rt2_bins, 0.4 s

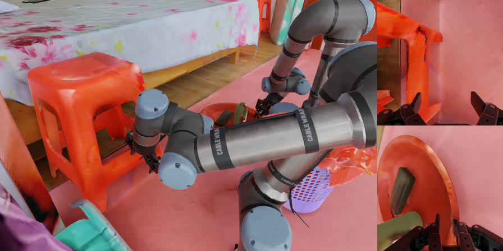R 118 -548 31, 51 30 -81, -70 -40 -59, 24. L 415 183 203, 33 -23 -92, -88 27 -38, 87. Camera 49 693 761, 30 -77 -56, -93 -37 0

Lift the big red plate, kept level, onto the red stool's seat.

0 129 129 126 128 128 128 182 128 128 128 128 128 128 2
